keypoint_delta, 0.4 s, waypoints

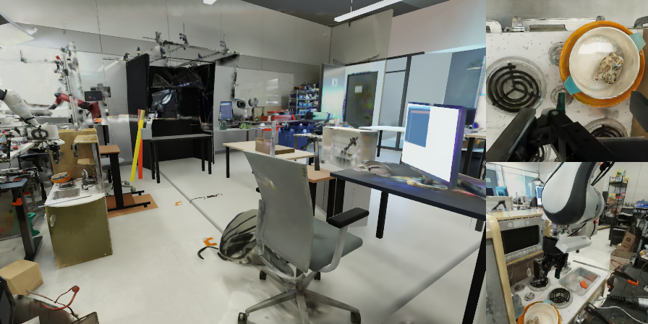R -1646 481 2126, -8 99 10, -52 -12 85, 65. Camera 691, 0 22 98, 100 0 0

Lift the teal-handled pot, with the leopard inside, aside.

R502556477482502509502496509
